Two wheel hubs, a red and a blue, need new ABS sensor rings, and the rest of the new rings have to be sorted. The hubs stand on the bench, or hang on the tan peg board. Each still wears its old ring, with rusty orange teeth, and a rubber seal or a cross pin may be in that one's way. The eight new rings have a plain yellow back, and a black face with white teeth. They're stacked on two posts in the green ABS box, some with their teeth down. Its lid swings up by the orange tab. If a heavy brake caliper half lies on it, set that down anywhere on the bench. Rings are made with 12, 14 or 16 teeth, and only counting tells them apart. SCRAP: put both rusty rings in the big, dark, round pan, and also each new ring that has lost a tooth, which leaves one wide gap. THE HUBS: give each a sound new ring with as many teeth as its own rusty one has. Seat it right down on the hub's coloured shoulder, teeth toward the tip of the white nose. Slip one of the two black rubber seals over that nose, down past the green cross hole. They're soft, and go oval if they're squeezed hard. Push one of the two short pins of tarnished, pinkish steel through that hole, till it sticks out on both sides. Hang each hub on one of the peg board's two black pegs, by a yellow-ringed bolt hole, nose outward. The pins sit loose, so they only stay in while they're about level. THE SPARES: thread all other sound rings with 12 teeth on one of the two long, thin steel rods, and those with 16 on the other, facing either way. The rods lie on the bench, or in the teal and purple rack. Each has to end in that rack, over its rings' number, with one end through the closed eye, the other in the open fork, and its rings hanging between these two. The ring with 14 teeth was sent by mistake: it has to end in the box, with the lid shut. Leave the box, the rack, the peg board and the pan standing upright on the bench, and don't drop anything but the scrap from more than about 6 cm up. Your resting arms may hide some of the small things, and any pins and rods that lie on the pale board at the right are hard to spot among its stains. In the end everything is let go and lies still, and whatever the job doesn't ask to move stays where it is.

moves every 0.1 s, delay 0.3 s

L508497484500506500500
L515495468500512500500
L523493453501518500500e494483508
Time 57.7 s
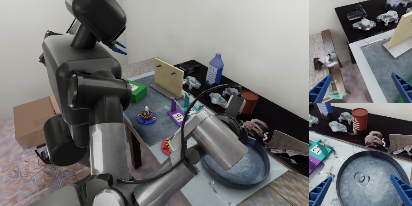C538 R566616363547558567583498444101e482611300 L456618536580558515519499402101e363610487

L527492445501521501500e494476512
L527494442500522502500
L528492442500522501500
L528490441501522500500e511478523
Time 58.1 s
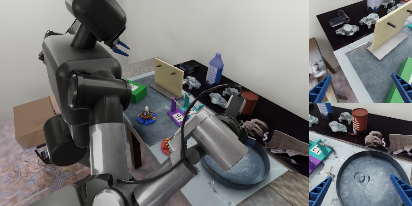C538 R566616363547558567583498444101e482611300 L463615522582557500500499400101e363607489

L528490441501522500500e514472525
L527493442500522501500
L527492442500522501500
L521493455501517500500
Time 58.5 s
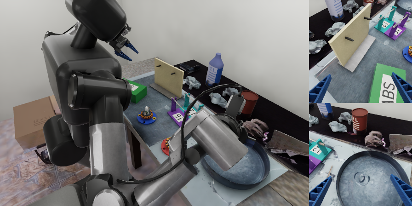C538 R566616363547558567583498444101e482611300 L475611497577558474469500405101e367599498

L514495468501512500500
L507498484500506500500
L502499495
hold
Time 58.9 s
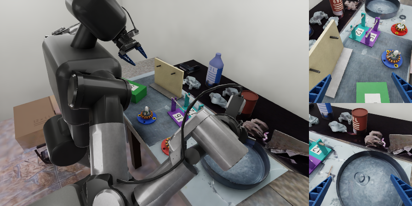C538 R566616363547558567583498444101e482611300 L484608477567559455445500417101e377590508

hold
R499500503500499500500e501499500
R498500510500496500500e506498500
R495499521499491500500e512495501
R493499530498486499500e519492501
R489499537497483499500e523489502
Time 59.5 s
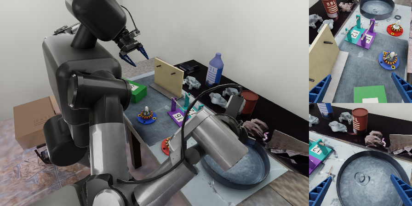C538 R565616364546558567583498445101e483611300 L485608474566559453442500419101e380588509

R485500541497480500500e527486503
R480501544496477499500e530482504
R477503542494477499500e531478505
R473505538493476500500e532474506
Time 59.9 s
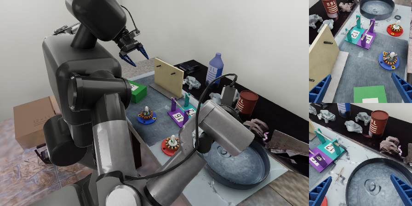C538 R561616377531560573593497463101e491607300 L485608474566559453442500419101e380588509

R472506532492475500500e532469507
R473508524490476501500e530465508
R474509515489478501500e527462508
R477510505489481501500e521459507
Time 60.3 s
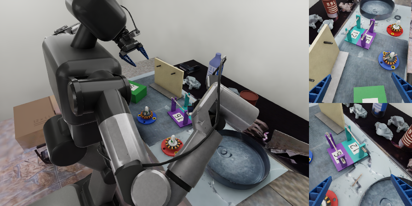C538 R551618393505566575600495498101e503598302 L485608474566559453442500419101e380588509

R483510496488484501500e516457506
R489509488488487501500e512455507
R494506481489490501500e506454505
R500503474489494501500e500454504
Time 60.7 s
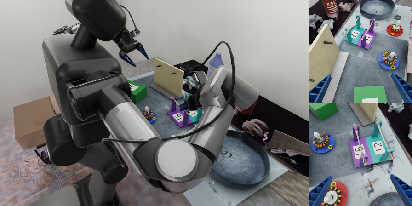C538 R540622398482577562596499529101e513582305 L485608474566559453442500419101e380588509

R506499470490498500500e495455503
R510494467491501499500e489457501
R513491464493504499500e485460500
R515487463495506498500e481464498
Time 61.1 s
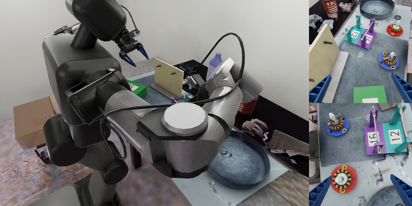C538 R537624390473584546591507542101e515564307 L485608474566559453442500419101e380588509

R516484463496508497500e478468497
R516483465498509497500e476472496
R515483466499510496500e475477496
R513483467500510496500e475481495
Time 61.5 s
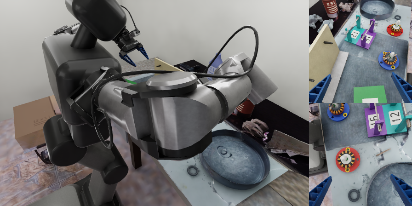C538 R541620375476589540593509536101e508548307 L485608474566559453442500419101e380588509

R511483471502509496500e477485495
R509485475502509496500e479488496
R507488480501507497500e483491496
R505491485501505498500e488495498
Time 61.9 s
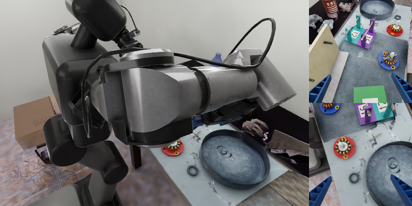C538 R547613362485590542597505524101e499539305 L485608474566559453442500419101e380588509

R503494491501503498500e492497498
R501497496e496499499
hold
hold
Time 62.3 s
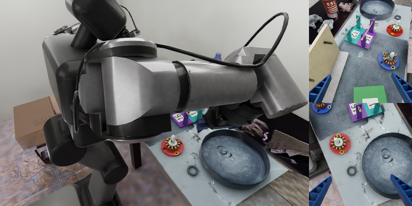C538 R549609355492589545599501515101e493536304 L485608474566559453442500419101e380588509

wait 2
L502508492504507502491
L504516484508515503491
L506524477511522504481
L507528473512526505485
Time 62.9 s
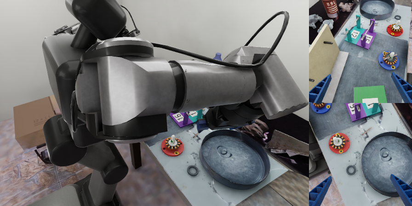C538 R549608354494589545599500515101e492535304 L486608474565559452440500420099e382588510

L508529471513527505479
L509528470513527504486
L509528470513527504479
L509527470513527504485e562497495
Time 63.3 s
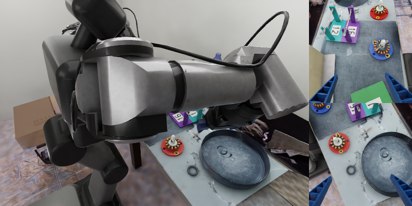C538 R549608354494589545599500515101e492535304 L488619464544571445418507444076e397585515

L508528470513527504478e561491490
L507529473514527504485
L507529472514527505479
L508528471514527505485
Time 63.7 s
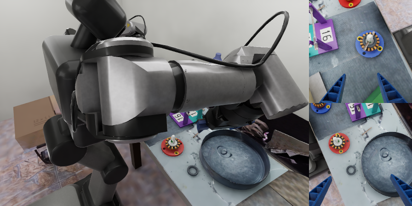C538 R549608354494589545599500515101e492535304 L491631452518583447402509481049e423588514

L507522477510521503486e545487475
L505515485508514502493e530485481
L502508495505507501500
L500502498
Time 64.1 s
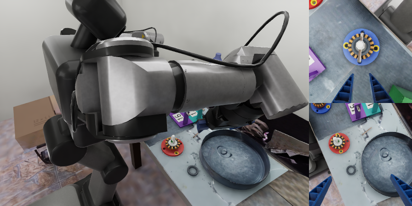C538 R549608354494589545599500515101e492535304 L494643440494592462402503521023e447587504

hold
hold
hold
L498515496
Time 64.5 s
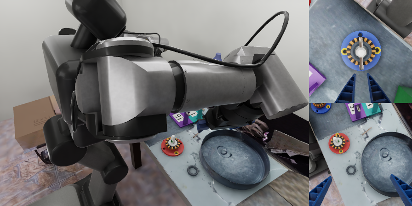C538 R549608354494589545599500515101e492535304 L495646438490594467405500530018e453585500

L496530491
L494524491
L496511496e501490502
L499503498499499500492e501486502
L499501502501499500492
hold
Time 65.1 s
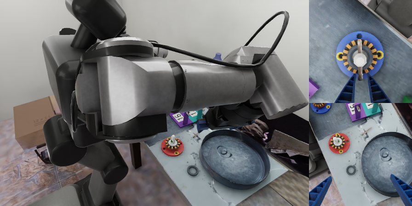C538 R549608354494589545599500515101e492535304 L493654435490594468405500530018e453588499

hold
hold
hold
L500500500500500500490
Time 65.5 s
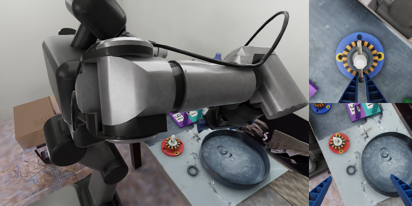C538 R549608354494589545599500515101e492535304 L493654435490594468404500529010e453585500

L500500500500500500490
L500500500500500500493
L500500500500500500493
L500500500500500500493
hold
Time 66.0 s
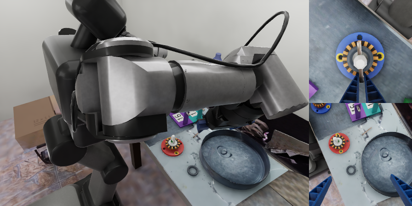C538 R549608354494589545599500515101e492536304 L493654435490594468404500529008e453584500

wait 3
R491515509501496501500 L503500507
R482529517503493501500 L505499514
R471542525504489503491 L507499522
R467549530504487503491 L508499525e494483507
R464553532504486503490 L506499521e496480505
R463553531504486503494 L505499517
R463553531504485503492 L495491521496492500493
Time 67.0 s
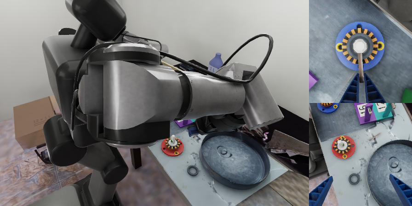C538 R542621362488587548597499526095e494538303 L495654441490594467405500530008e451583502

R463553532504485503494 L487482530493484499493
R470541525503489503494 L480474542491476498493e436480533
R477529517502493503500 L476469547489472497493e422476528
R490515508501497501500 L474468553489470497493
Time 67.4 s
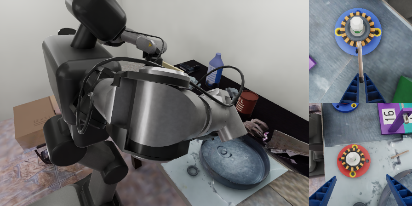C538 R528643375476584549589499546084e503546304 L495651450493593464402501522008e444577506

R495505502 L474468552488470497493
L478475551492473499493
L482482550496475501493
L498505546505481505493
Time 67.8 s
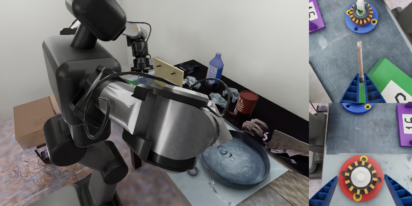C538 R521652381470582549584499553080e510555305 L485639469514585450402505481008e416569516

L511526544513487510493
L515543529513494511493e533525506
L514551522512497509493e534530504
L507544509506499505493
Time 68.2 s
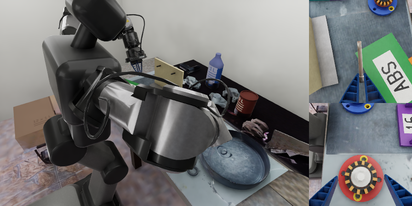C538 R521653381470582549585500553080e510555305 L481637490526587458413502450008e401564516

L502534502
L500525500
L498520499
L499514500
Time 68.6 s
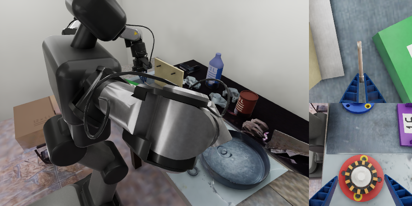C538 R521653381470582549585500553080e510555305 L486654498518594472415500447008e411573517

L499510500
L500506500
L500504500
L500502500500500500514
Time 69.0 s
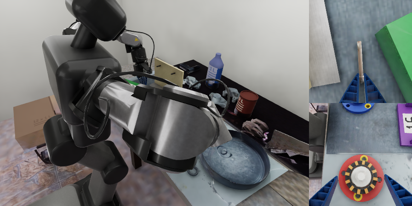C538 R521653381470582549585500553080e510555305 L486662498518594472415500447008e412576517

L500501500500500500511
L499501500500500500508
hold
hold
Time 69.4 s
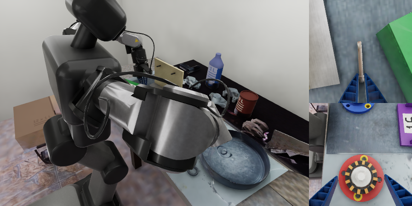C538 R521653381470582549585500553080e510555305 L486663498518594472415500447014e413577517

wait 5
R498513503
R496526506
R495520505
R497509503
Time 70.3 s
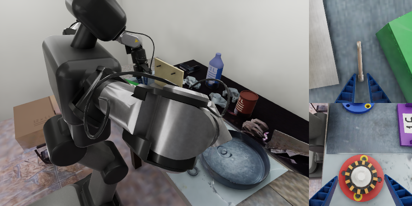C538 R521654381470582549584499554080e510555305 L486663498518594472415500447018e413577517

R501503501500500501473
R500501500500500501473
R500500500500500500485
R500500500500500500490
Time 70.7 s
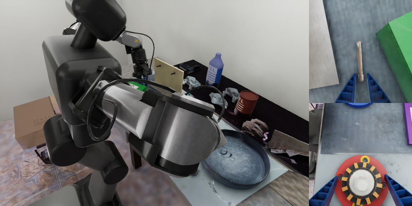C538 R520660383469582549584499554074e513559306 L486663498518594472415500447018e413577517

R500500500500500500490
R500500500500501500490
hold
hold
hold
